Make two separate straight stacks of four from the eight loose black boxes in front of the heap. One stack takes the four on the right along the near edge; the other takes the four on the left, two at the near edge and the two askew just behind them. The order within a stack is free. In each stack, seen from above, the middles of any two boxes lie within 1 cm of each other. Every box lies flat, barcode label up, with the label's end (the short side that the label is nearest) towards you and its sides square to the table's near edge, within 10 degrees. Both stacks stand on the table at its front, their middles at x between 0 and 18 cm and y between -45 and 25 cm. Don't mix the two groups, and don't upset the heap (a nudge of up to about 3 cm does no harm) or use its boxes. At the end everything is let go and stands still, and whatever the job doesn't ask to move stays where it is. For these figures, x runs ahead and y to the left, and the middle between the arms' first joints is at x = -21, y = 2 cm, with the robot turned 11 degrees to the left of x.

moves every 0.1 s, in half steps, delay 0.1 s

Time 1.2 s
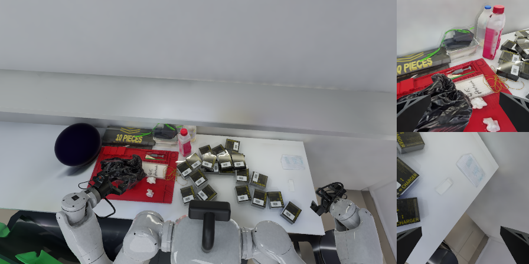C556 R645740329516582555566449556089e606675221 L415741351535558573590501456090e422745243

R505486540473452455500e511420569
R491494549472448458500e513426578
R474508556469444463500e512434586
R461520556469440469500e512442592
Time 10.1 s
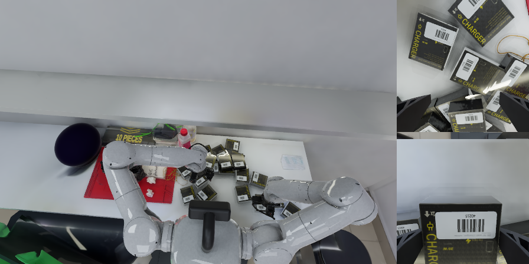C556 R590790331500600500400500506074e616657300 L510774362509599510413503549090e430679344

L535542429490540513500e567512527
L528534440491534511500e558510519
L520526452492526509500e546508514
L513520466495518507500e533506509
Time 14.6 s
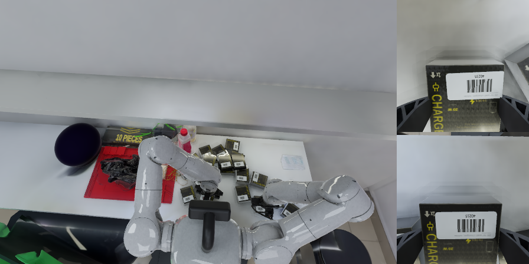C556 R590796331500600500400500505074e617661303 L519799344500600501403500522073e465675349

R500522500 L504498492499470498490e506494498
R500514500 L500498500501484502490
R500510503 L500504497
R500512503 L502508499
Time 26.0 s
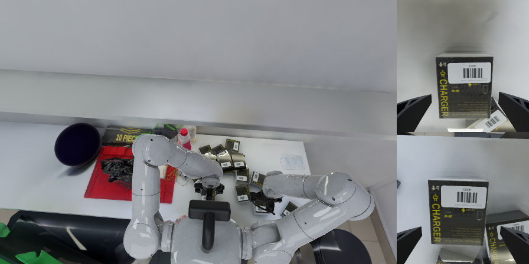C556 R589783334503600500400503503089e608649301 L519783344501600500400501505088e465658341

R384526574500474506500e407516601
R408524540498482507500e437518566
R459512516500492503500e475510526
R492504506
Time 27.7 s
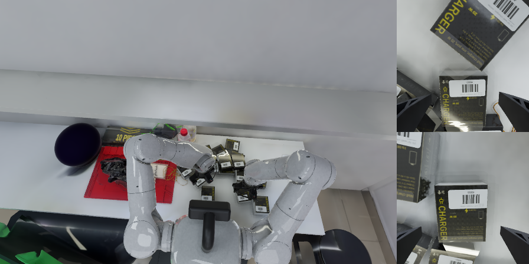C556 R568787350500600500401500486089e590651321 L510787364500600500420500441088e455666346

hold
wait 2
R499510498 L500510500
R499518498 L500520500
R500524497500498500500 L500526500500502500500
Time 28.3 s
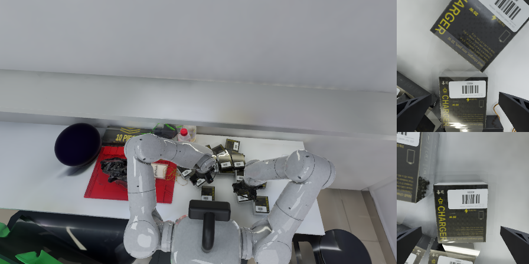C556 R568788350500600500401500486089e590652322 L510788364500600500420500440088e455667346

R500524497 L500526500
R500524494 L500526500
R502524496 L500526500
R502524499 L499526498
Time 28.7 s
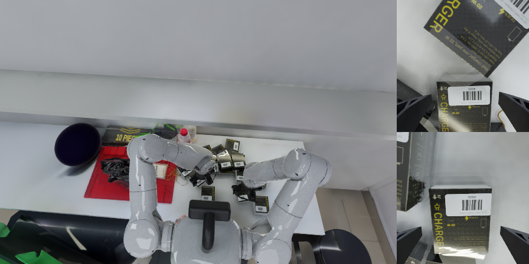C556 R568793349500600500401500485089e590655325 L510793364500600500419500441088e456670348

R502524499 L499528498
R500518500 L497520500
R499510498 L497514500
R500508500 L498510501
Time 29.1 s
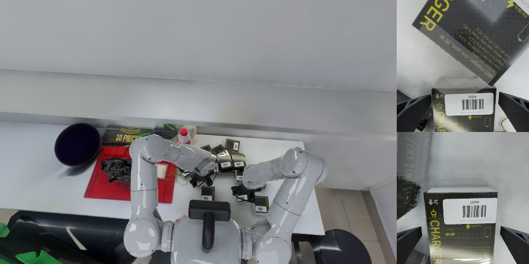C556 R568797349500600500401500486089e590659328 L510797363500600500419500441088e458673349

R500508500 L498510501
R500512500 L498514501
R500516500 L498516501
R502510499500498500460 L500510500500502500460e514496498
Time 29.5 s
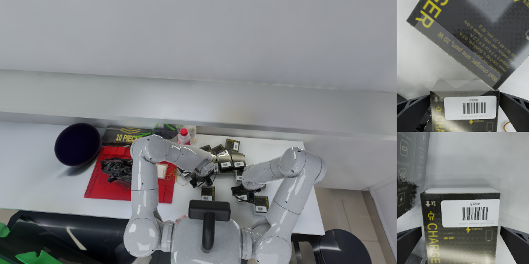C556 R568800349500600500401500486089e590660329 L510799364500600500419500441088e458674349

R500502500500498500460 L500504500500502500460e516490497
R499498498500500500460 L498500504501500502460
R499498498500500500460 L498500504500500500460
R500480500500500500460 L497480503500500500460
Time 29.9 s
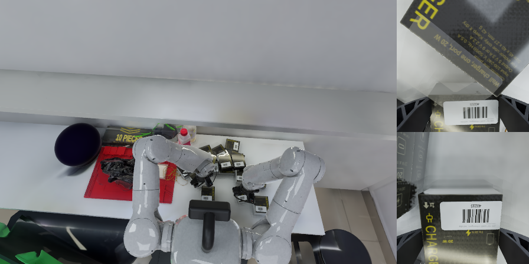C556 R568800349500600500401500485074e590661329 L510800363500600500419500441073e460674349

R500462500499500498460 L497462503502500499460
R500442497 L501440504
R500430497 L500428503
R503422497 L506420495502506499490
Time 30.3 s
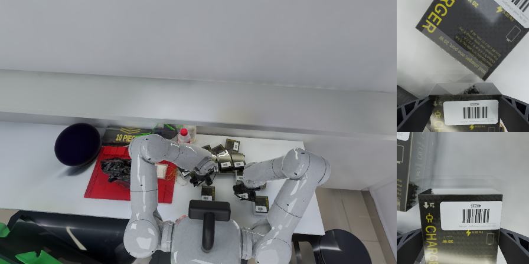C556 R568791349501600500401501484074e590654324 L509792363500600500419500442073e458668347

R505420493 L510418487502512499490
R520426480500508503490 L514430470502524499490
R535434470500514503490 L515442459502532499490
R540448464501514502490 L516454450500536500490
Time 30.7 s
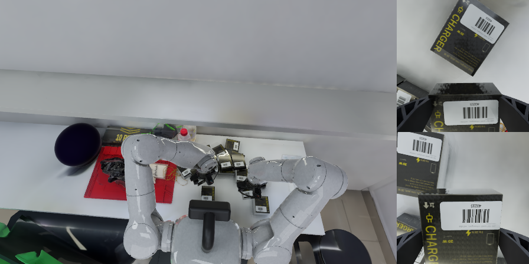C556 R572776347501600500401501487074e591643310 L511778358500600500412500453073e455658341

R539460465501514502490 L515458453501536502490
R540464464498512501490 L515460453503536500490
R540464467500512500490 L517462452502536499490
R522478479500508500490 L510476471500520500490
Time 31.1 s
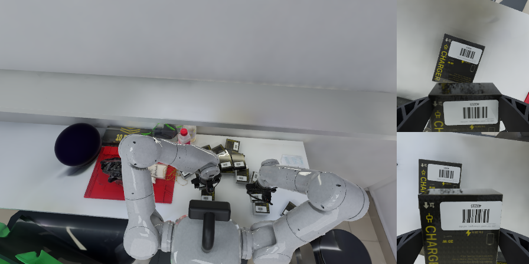C556 R580767340500600500400500496074e595638296 L515769348500600500403500477073e455652337

R505494491 L503492495
hold
hold
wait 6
R505510496 L502508493500504500490
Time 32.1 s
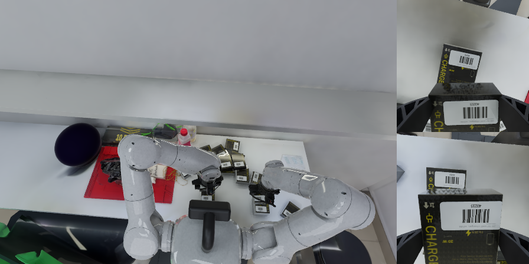C556 R582765338500600500400500498074e596637292 L515767346500600500402500483073e456650335

R509520492500502500490 L504516486500508500490
R512524490 L503522482500510500490
R514524488500504500490 L503522482500510500490
R512526490 L503522482498510501490
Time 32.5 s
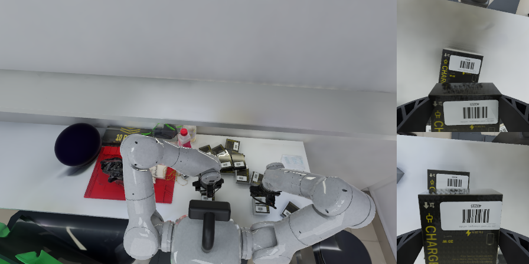C556 R584769337500600501400500500074e597638293 L516770343500600500401500488073e458651336

R513526487497504500490 L504522483498510501490
R514524488 L504522483500510500490
R515524493500504500490 L503522482500510500490
R515524493 L503522482500510500490
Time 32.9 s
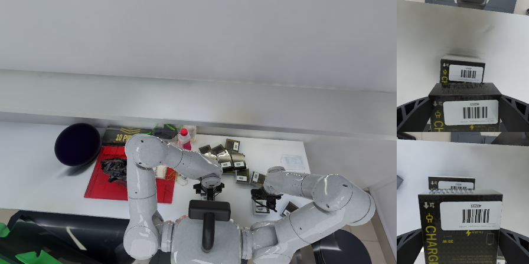C556 R586774335499600500400499502074e600640296 L517775340500600500400500495073e461653338

R515524490500504497490 L503522482500512500490
R514524491 L503522482498512501490
R511526488500504500490 L503520482498510501490
R509516492 L504512489
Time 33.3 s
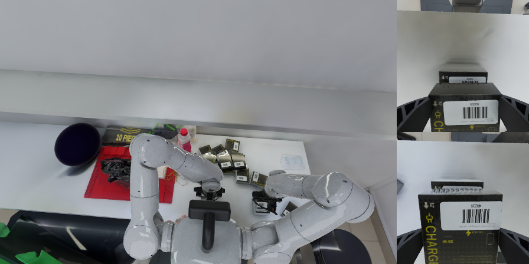C556 R589778333500600501400500504074e602643298 L518779337500600500400500503073e464654339

R506516495 L499514493
R506520498 L500518494500502500490
R506516498 L500516494
R506512500 L500512497
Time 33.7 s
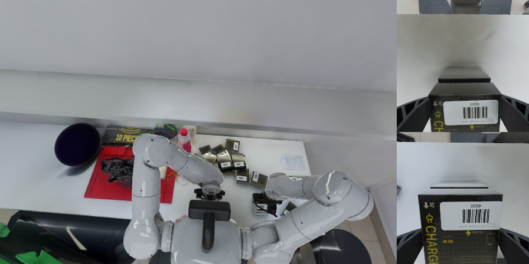C556 R589782332499600500400499505074e604645300 L518782336500600500400500506073e466656340

R504512502 L500512500
R503508503499502498517 L500508500500500500517
R501502504500500500517 L500502500500500500517
R503486503500500500514 L501486502502500499513
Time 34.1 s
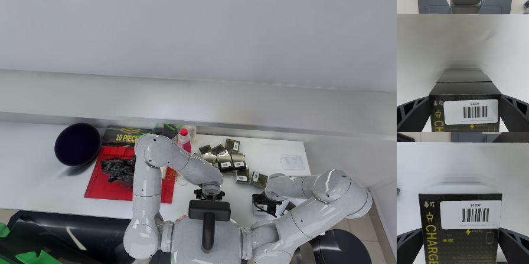C556 R590784332500600500400500506082e604646301 L518783336499600500400499506081e466657340

R504470502 L500470500
R503460503 L502458499
R501456502 L503454500
R501472502 L503472503
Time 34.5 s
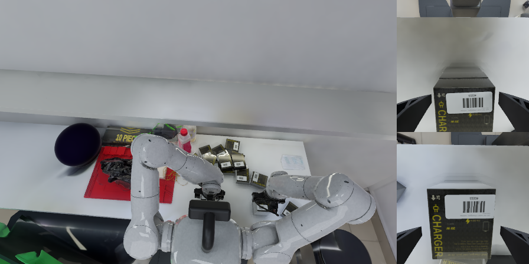C556 R590777332500600500400500505089e603643297 L518778335499600500400499506088e464654339

R501492502 L503490503
hold
hold
R517500499500510500500e500500497
R561502498498532501500e508502491
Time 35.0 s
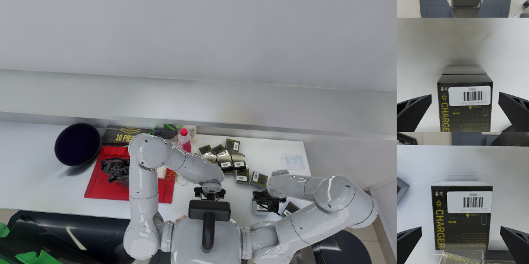C556 R590775333500600500400500505089e601641294 L518775336500600501400500506088e463652337

R620502496500556500500e517506483
R659504481499572498500e523510475
R668502461500572497500e525510474
R647498455503562497500e521508475
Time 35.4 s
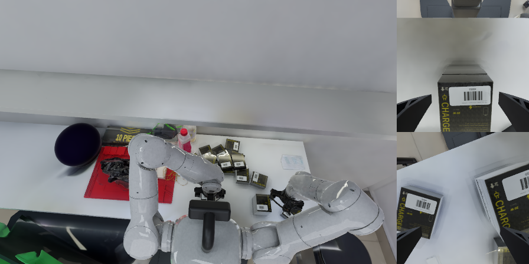C556 R615776329499600499411499545089e604642291 L519775336500600501400500506088e463652337

R598498462500540497500e513506484
R543498482500516497500e506504495
R509500498
R501500504
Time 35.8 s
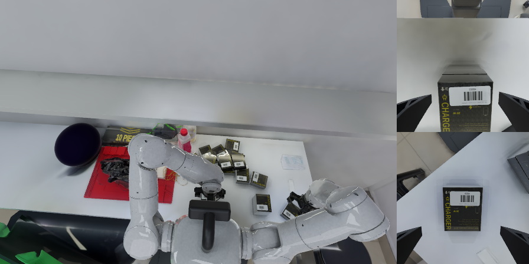C556 R631776323500600499424501565089e607643288 L518775336500600501400500506088e463652337

hold
hold
L495502528499488498500e487506506
L475506594499458496500e458520515
L434520665500426497500e428538524
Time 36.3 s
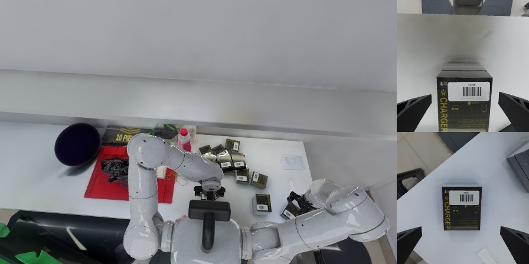C556 R631776323500600500424500565089e607643288 L517775340501600500400501498088e460654338

L383536690500410500500e414550525
L355546661498416501500e416550518
L382538599497444503500e442538509
L444520536498476501500e475518505
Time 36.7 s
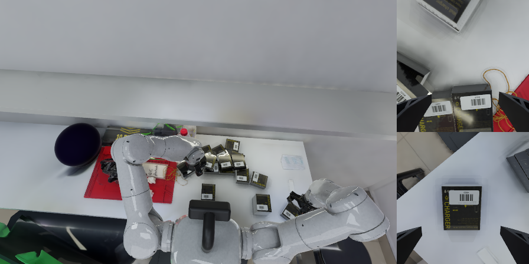C556 R631776323500600500424500565089e607643288 L498781372501600501414501449088e446661342

L487506506
hold
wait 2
R499510498
R499520498
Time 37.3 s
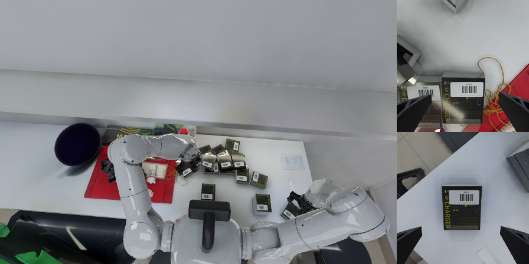C556 R631776323501600500424500565089e607643288 L491783376500600500420501440088e443663342

R499526498
R499526498
R499526498 L502512499
R499526498 L503522497500502500500
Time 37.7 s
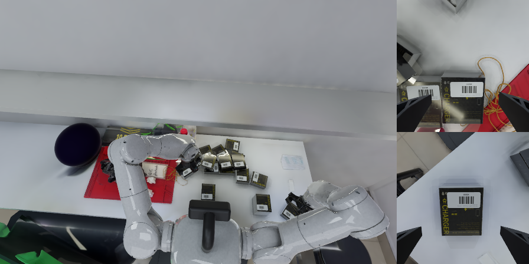C556 R631781323500600500425500566089e610646290 L491783376501600500420501440088e443663342

R500526497 L503528495
R500526497 L503528495
R500526500 L503528495498502501500
R500526500 L503528495
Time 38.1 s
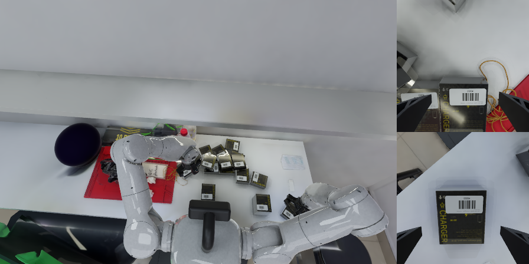C556 R631786323500600500425500566089e613650291 L492788376501600500420501441088e444666344

R499526498 L505528496
R499526498 L505528496501502502500
R499526498 L503530497
R502524499 L500530497
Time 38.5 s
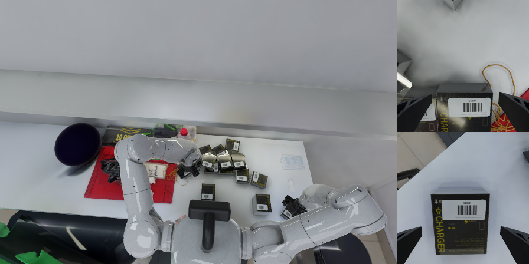C556 R631792323500600500425500566089e616654293 L493794375500600501419501441088e446669346

R502526499 L499522498
R500526500 L499512498
R499518498 L500508500
R500510500 L501510502
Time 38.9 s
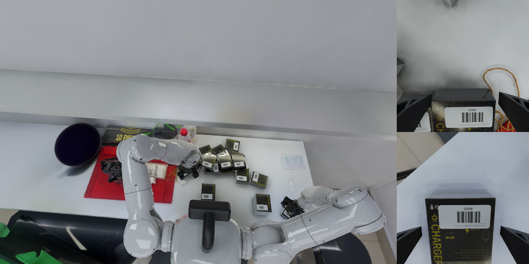C556 R631797323500600500425500566089e619658294 L492798374500600500419500441088e447672347

R503508500 L500514503
R502510499 L497516505
R500512500 L497512505
R500516500 L497504505
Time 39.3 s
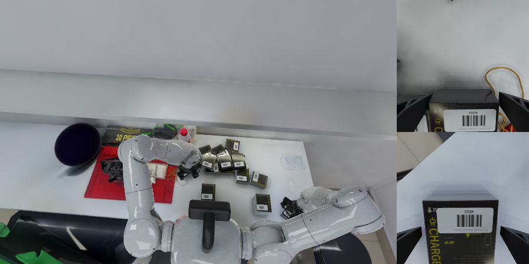C556 R631799323500600500425500566089e620660294 L492800375500600501419500441088e448673348

R500510500500498500460 L498500504500502500460
R502502499500500500460 L500500503500502500460
R503498500500498500460 L500500500500500500460
R501498502500498500460 L500500500500500500460
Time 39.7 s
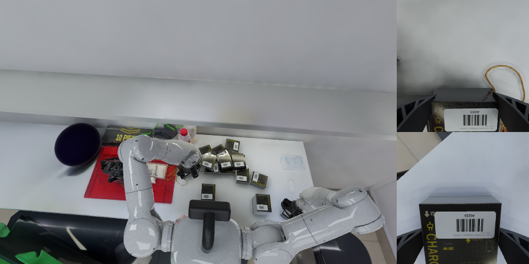C556 R631800323500600500425500566073e621661294 L492800376500600500419500442073e448673348

R500480500500498500460 L500480500500500500460
R500462500500498500460 L500462500500500500460e501468489
R497432500 L509432492500506500490e498448478
R493412501 L516412482501512502490
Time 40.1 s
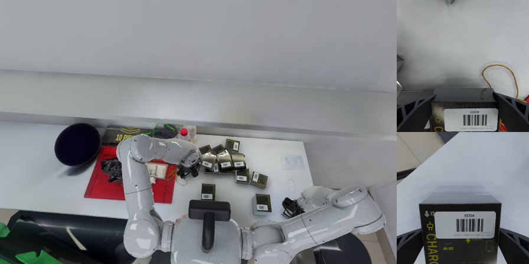C556 R631795323500600500424500565073e618657293 L491795375500600499418500442073e447669346

R471412509502486499490 L532418463502520499490
R445420512502474499490 L538432449502526499490
R429432512500466500490 L541440440502530499490
R426442515500464500490 L544442440502530499490
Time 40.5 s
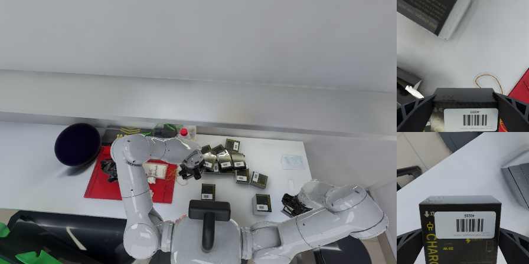C556 R623778324500600500417500556073e607644289 L497780366500600499411500455073e447659340

R423446515500466500490 L542444438501530502490
R423446515500464500490 L542446438501530502490
R423446515500464500490 L542446438502532499490
R423446515502464499490 L542446438502530499490
